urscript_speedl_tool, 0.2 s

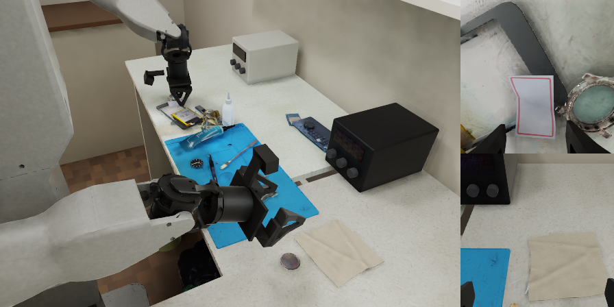R 97 453 438, 84 38 38, 41 0 -91, 89. L -159 565 1011, -3 99 11, -23 -12 97, 41. Camera 583, 0 61 79, 100 0 0

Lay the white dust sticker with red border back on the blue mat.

speedl(in_tool([0.000, 0.000, 0.000, 0.00, 0.00, 0.00]), a=5) # right
rq_move(3) # right
speedl(in_tool([-0.010, -0.002, 0.004, -0.04, 0.02, 0.05]), a=5) # left
rq_move(154) # left
